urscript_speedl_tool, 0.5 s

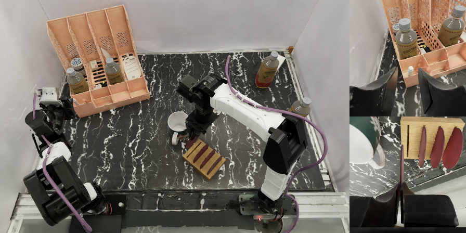R 42 781 386, -3 100 2, 74 3 -68, 3. L -437 749 526, -3 7 100, 100 6 2, 34. Camera 938, -3 86 51, 100 3 0

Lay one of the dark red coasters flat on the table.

speedl(in_tool([0.000, -0.004, 0.003, 0.00, 0.01, 0.00]), a=5) # right
rq_move(255) # right
speedl(in_tool([0.000, 0.000, 0.000, 0.00, 0.00, 0.00]), a=5) # left
rq_move(159) # left
